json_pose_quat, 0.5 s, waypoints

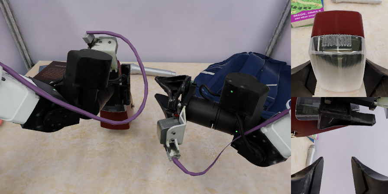R 286 -37 188, 44 90 -3, 0 3 100, 48. L 337 86 153, 96 -11 -27, -11 -99 2, 68. Camera -97 -4 464, 79 0 -62, 1 -100 1
{"right": {"position": [0.286, -0.037, 0.188], "rotation": [0.161, 0.158, 0.699, 0.679], "gripper": 0.048}, "left": {"position": [0.337, 0.086, 0.153], "rotation": [0.043, 0.795, -0.036, 0.604], "gripper": 0.068}}

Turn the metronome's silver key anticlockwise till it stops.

{"right": {"position": [0.286, -0.038, 0.190], "rotation": [0.161, 0.159, 0.696, 0.681]}, "left": {"position": [0.333, 0.110, 0.116], "rotation": [-0.005, 0.801, -0.009, 0.598], "gripper": 0.027}}
